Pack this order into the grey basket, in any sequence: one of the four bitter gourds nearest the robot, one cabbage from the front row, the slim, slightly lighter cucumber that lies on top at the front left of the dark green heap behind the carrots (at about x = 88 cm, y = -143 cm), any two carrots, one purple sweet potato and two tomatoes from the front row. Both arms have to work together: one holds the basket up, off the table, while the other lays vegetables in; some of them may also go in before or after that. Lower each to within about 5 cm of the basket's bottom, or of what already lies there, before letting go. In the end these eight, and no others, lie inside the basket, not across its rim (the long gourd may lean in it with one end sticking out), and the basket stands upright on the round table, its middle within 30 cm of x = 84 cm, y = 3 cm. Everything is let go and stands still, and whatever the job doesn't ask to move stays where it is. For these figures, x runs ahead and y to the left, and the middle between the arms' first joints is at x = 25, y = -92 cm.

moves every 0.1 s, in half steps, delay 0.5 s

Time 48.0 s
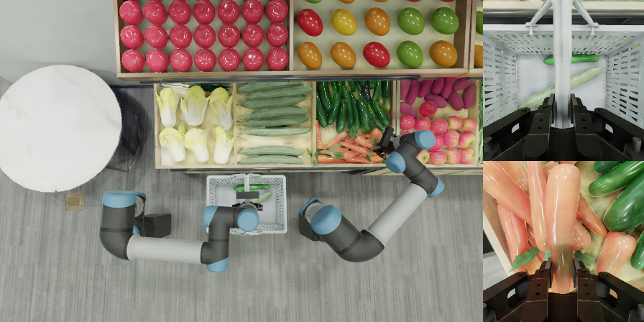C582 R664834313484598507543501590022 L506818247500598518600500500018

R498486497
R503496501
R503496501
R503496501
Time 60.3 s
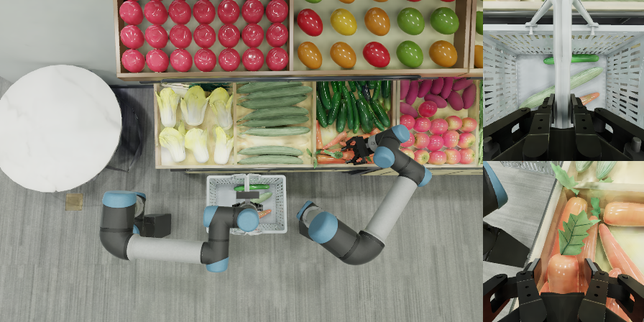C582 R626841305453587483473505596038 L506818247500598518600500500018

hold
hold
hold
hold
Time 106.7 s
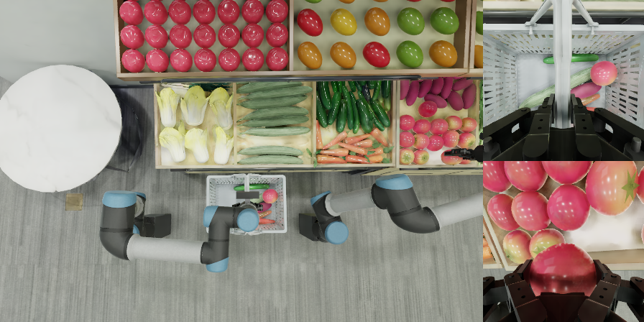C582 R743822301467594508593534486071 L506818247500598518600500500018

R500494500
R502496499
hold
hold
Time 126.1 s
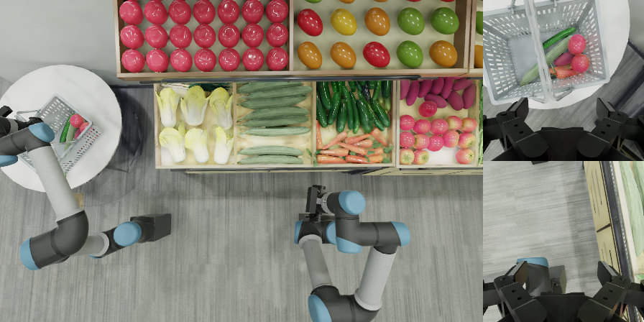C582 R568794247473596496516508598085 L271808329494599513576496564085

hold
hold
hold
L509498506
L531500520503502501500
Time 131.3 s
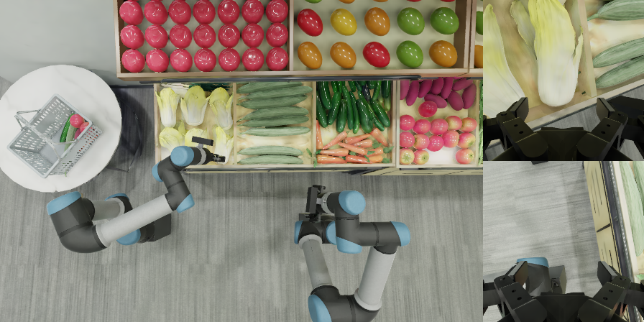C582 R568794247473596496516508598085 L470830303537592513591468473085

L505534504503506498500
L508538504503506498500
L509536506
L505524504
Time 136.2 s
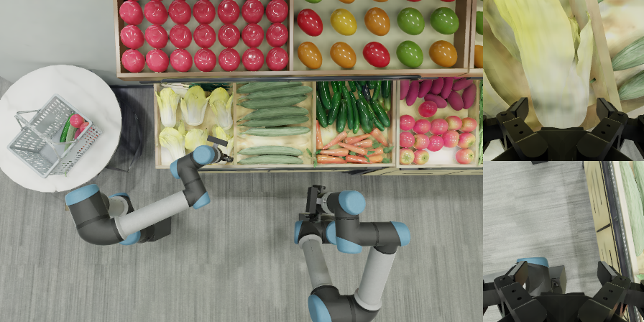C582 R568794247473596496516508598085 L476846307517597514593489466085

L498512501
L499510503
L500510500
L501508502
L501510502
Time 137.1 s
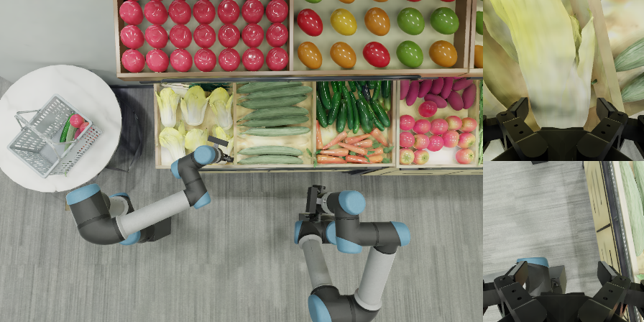C582 R568794247473596496516508598085 L476848307517598514593489466085

L498510501
L500508500
L500506500
L500506500
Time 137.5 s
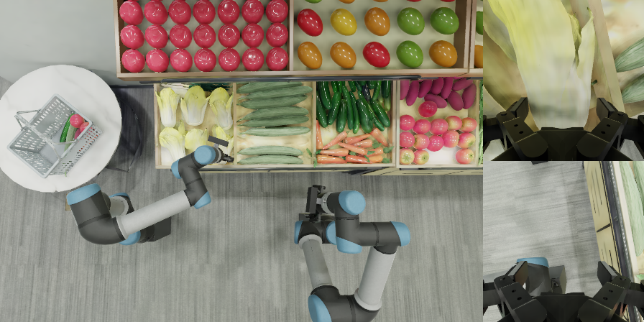C582 R568794247473596496516508598085 L476849307517597514593489466085

L500506500
L500504500
hold
hold
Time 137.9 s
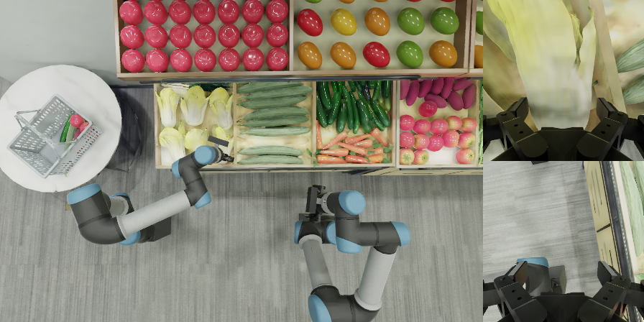C582 R568794247473596496516508598085 L476849307517597514593489466085

hold
L498504501
L498506501
L498506501
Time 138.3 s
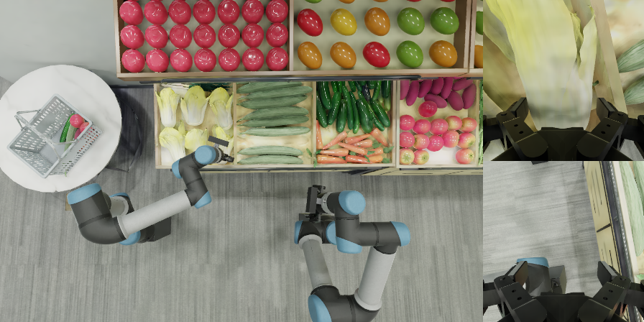C582 R568794247473596496516508598085 L476850307517598514593489466085

hold
L500500500500500500460
L500500500500500500460
L500500500500500500460
L501500502500500500460
L500500500500500500460
L500500500500500500460
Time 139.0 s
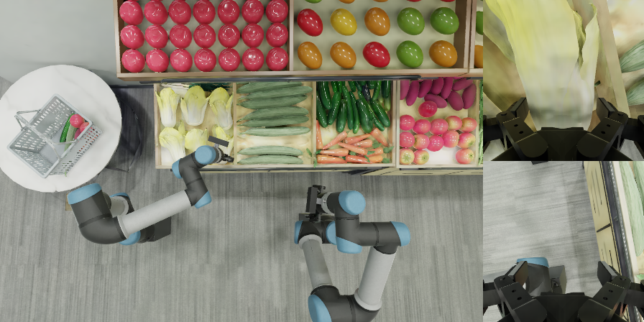C582 R568794247473596496516508598085 L476851308517598514593489466083

L500500500500500500460
hold
hold
hold
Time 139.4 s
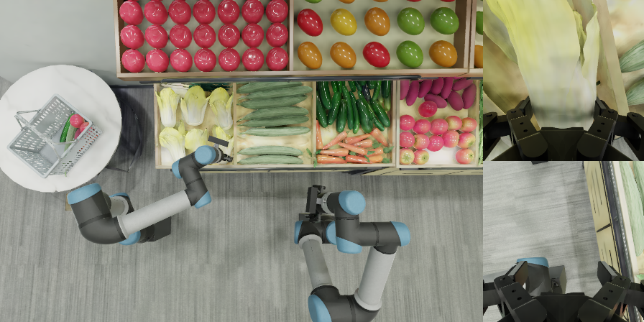C582 R568794247473596496516508598085 L476850308517598514593489466070

hold
L500480500
L500458500
L501420497
L501394497
L484376498501490497490
L466374499499482496490
L438388501501468494490
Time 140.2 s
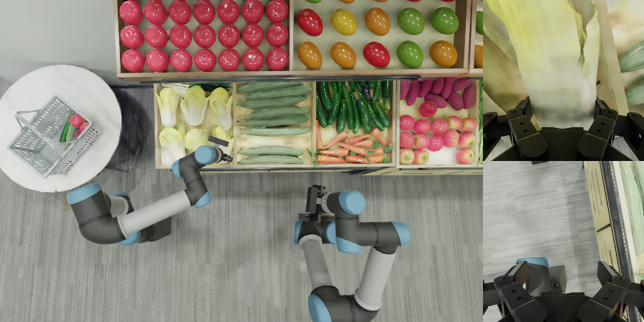C582 R568794247473596496516508598085 L476848307516598514593489466070

L422400502503462493490
L413412503503456493490
L413414503503456493490
L417420503503458493490
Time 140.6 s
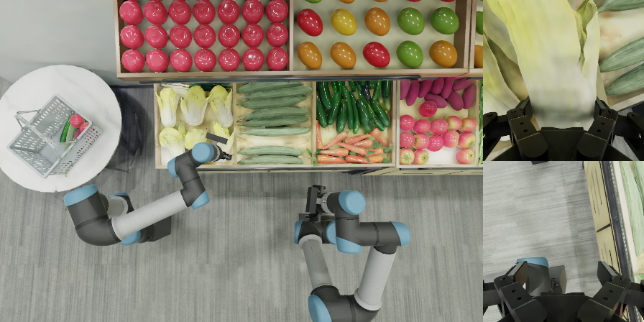C582 R568794247473596496516508598085 L473829307516598514595489471070

L422424502503460493490
L441440501501470494490
L458452502502478496490
L479472502501490497490
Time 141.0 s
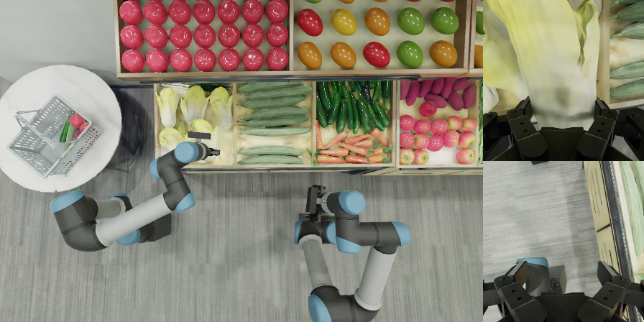C582 R568794247473596496516508598085 L459814307514597519599486495070

L491482501
L497490499
L497492499
L497492499
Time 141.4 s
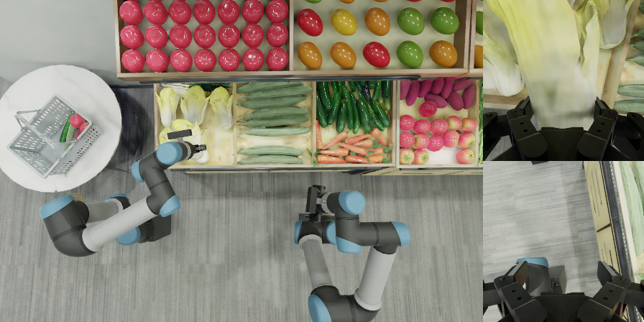C582 R568794247473596496516508598085 L448804308512597522598484515070

L500496500
hold
hold
hold
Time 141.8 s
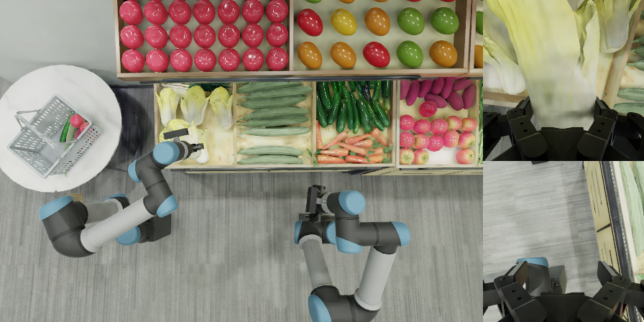C582 R568794247473596496516508598085 L446802308512597523597484517070

L496498505
L483500518500498500490
L462502537498496501490
L438504558499492503490
L416508576498492504490
L393510589497490502490
L370510597495488503490
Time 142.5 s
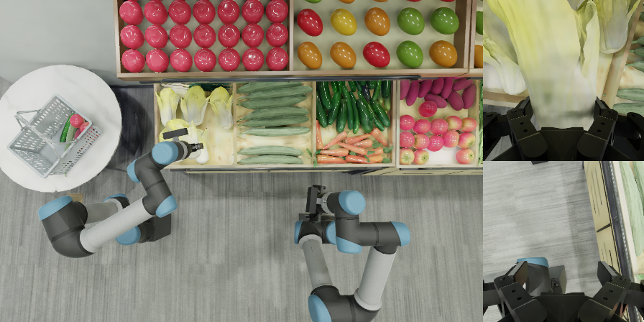C582 R568794247473596496516508598085 L445802309513596523597483517070

L346510601494486502490
L325512601494484502490
L303514594494484502490
L283514583494482502490
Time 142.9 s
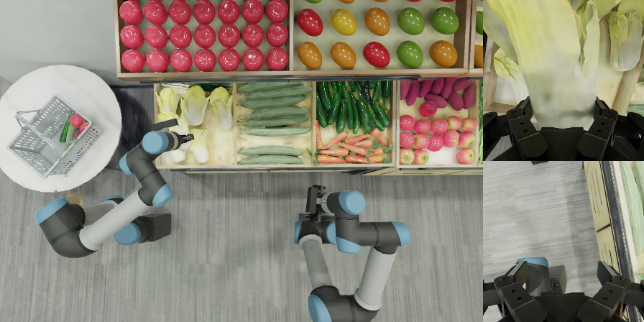C582 R568794247473596496516508598085 L431802321510597522596485522070

L266514568493482500490
L253516552494482499490
L242516531496482498490
L234516510498480497490
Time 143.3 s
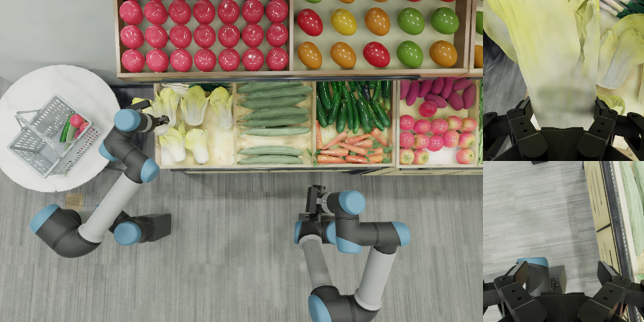C582 R568794247473596496516508598085 L400804339507598520594487532070

L235514485497480495490
L239514463497480495490
L246514442499482496490
L257514422499482496490
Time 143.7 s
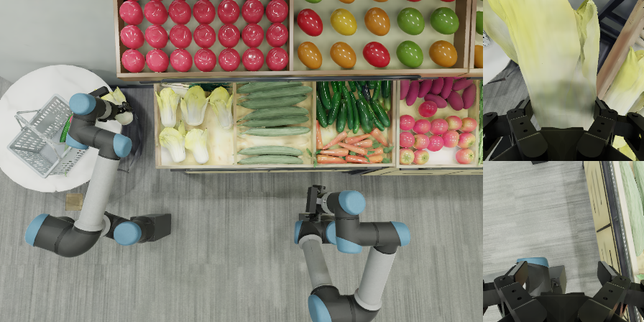C582 R568794247473596496516508598085 L355806349505598518589488543070

L273512407502484496490
L294512398502484496490
L315512390503484498490
L337512390502486496490
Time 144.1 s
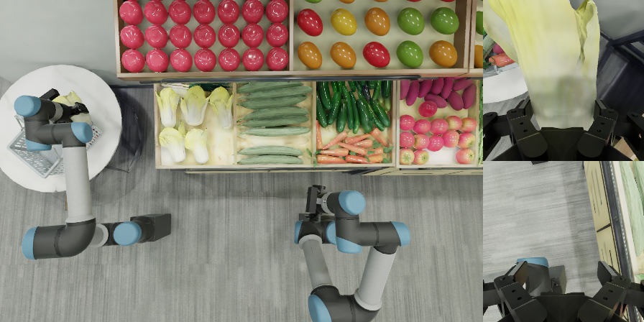C582 R568794247473596496516508598085 L307808344506598517582486555070

L361510393503488498490
L386510403503490498490
L412508419502492499490
L437508439502494499490
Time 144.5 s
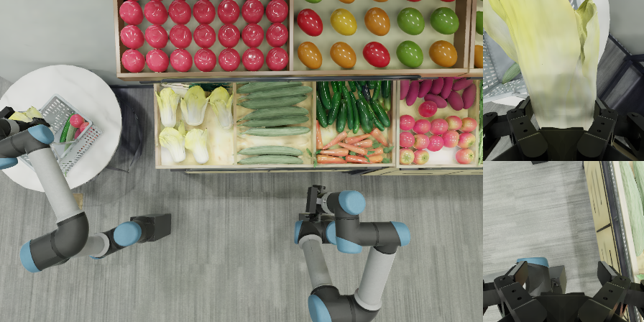C582 R568794247473596496516508598085 L268810325506598519576483563070

L464506464
L484506484
L496506498
L498506501
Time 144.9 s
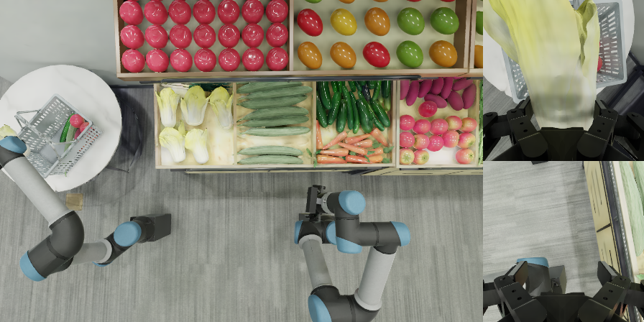C582 R568794247473596496516508598085 L246811307505597522571481568070

L498504501
L500504500
L500504500
L500504500
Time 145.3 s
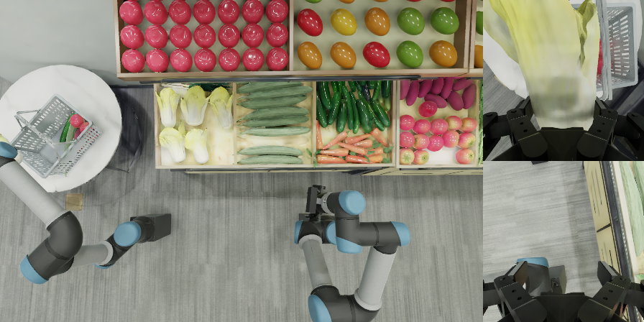C582 R568794247473596496516508598085 L242811302505597523570481569070

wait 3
L495536513496498498490
L486628543489496495490
L486744572480496492490
L494694555484498494490
L510728547479496495490
L527758533475496495490
L527726523479496495490
L532676505483498497490
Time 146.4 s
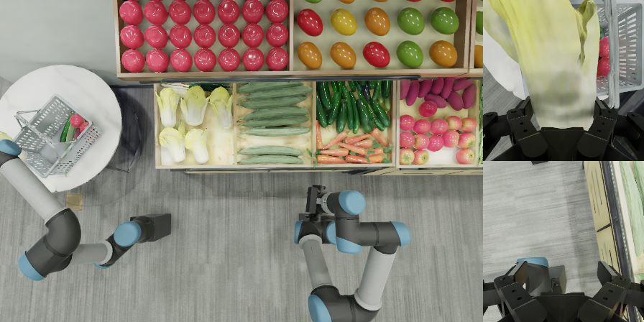C582 R568794247473596496516508598085 L239832309507598517568483571070

L527618497490498499490
L524598496490498499490
L507522500
hold
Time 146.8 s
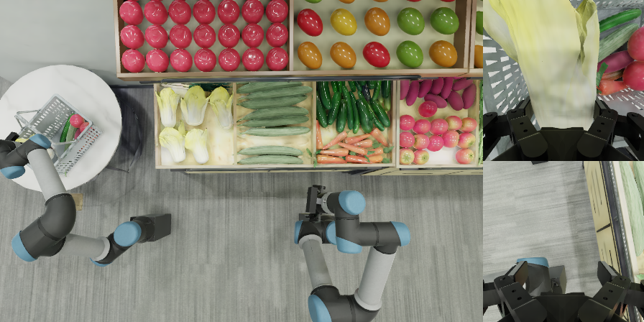C582 R568794247473596496516508598085 L243876316511599503566490574070

hold
hold
hold
L500500500500500500516
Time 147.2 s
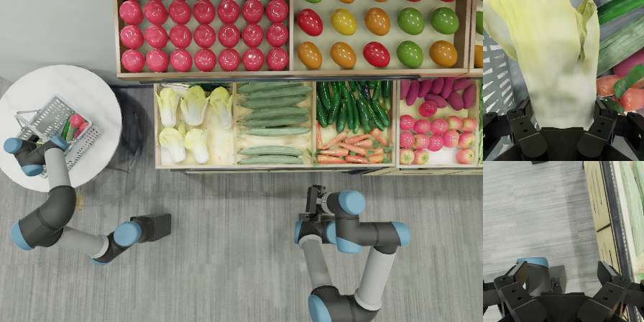C582 R568794247473596496516508598085 L246890315511599499565493575070

L500498500500500500516
L500498500500500500516
L500498500500500500510
L496480501
L493462500503502501500
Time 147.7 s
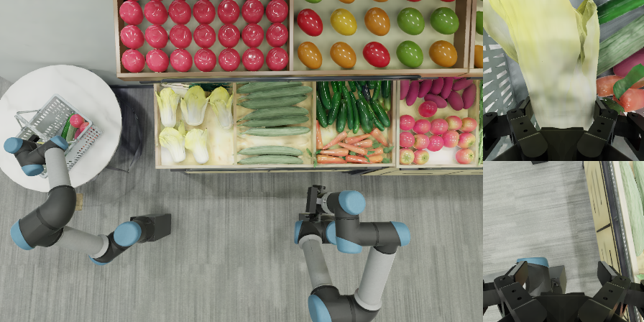C582 R568794247473596496516508598085 L246891315511599499565493575070

L486430500508502502500
L481410501511502502500
L478388500511500502500
L479380497511502502500
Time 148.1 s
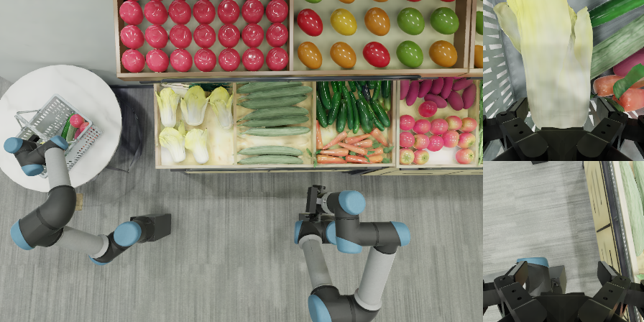C582 R568794247473596496516508598085 L246890315511599499565493575085

L482376491511502502500
L484376487511502502500
L488376482511502502500
L491376480512502504500
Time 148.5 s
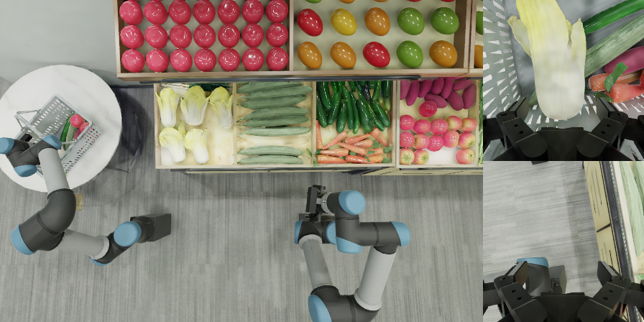C582 R568794247473596496516508598085 L243876315511599503566490574085

L496378476512502504500
L498378472511502505500
L502380467509502503500
L505380465509502503500
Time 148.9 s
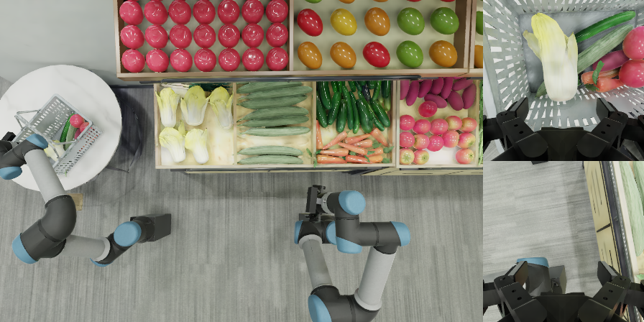C582 R568794247473596496516508598085 L240854314510599510567486573085

L508390466509502503500
L508398468509502503500
L507424474507500503500
L505442482506500501500
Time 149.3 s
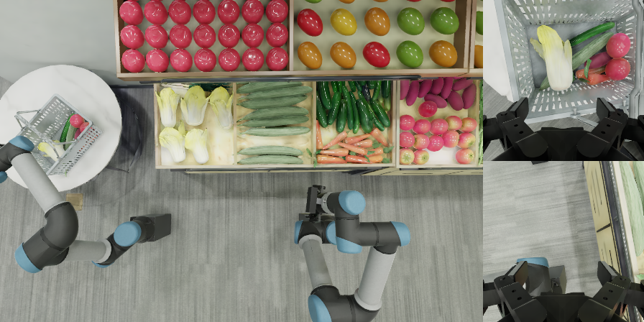C582 R568794247473596496516508598085 L240833309507598516568483571085

L503472491
L501484494
L501496497
L501496497
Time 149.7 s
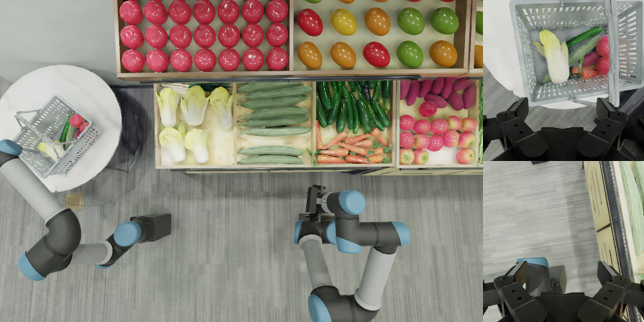C582 R568794247473596496516508598085 L241815304506598521569481569085

L501496497
L501496497
hold
hold
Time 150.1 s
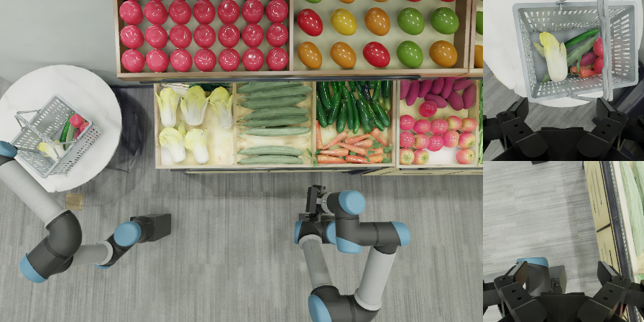C582 R568794247473596496516508598085 L241812303506597522569480569085

hold
hold
hold
hold
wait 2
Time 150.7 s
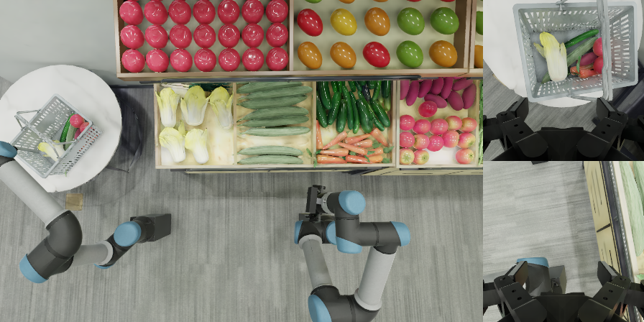C582 R568794247473596496516508598085 L241812302506597522569480569085

hold
hold
hold
hold
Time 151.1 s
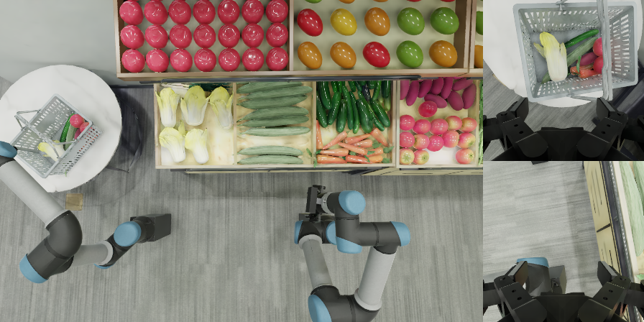C582 R568794247473596496516508598085 L241812302506597522569480569085

hold
